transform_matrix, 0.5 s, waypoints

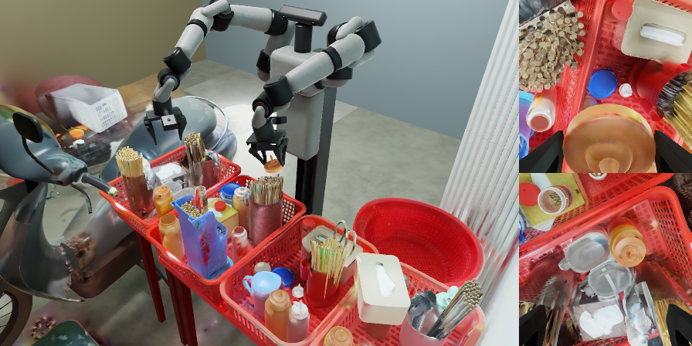R 499 -129 378, 3 6 -100, 90 -43 0, 75. L 363 196 369, -18 21 -96, -26 93 25, 56. Camera 1093 812 983, -61 -56 -56, -68 74 0
right matrix: 0.424 0.905 0.032 0.499 0.903 -0.426 0.061 -0.129 0.069 0.003 -0.998 0.378; gripper: 0.075
left matrix: -0.948 -0.264 -0.177 0.363 -0.298 0.932 0.206 0.196 0.110 0.248 -0.962 0.369; gripper: 0.056

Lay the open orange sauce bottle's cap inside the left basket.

right matrix: 0.424 0.905 0.033 0.500 0.903 -0.426 0.062 -0.129 0.070 0.003 -0.998 0.378
left matrix: -0.989 -0.106 -0.104 0.427 -0.131 0.953 0.274 0.257 0.070 0.285 -0.956 0.241; gripper: 0.016
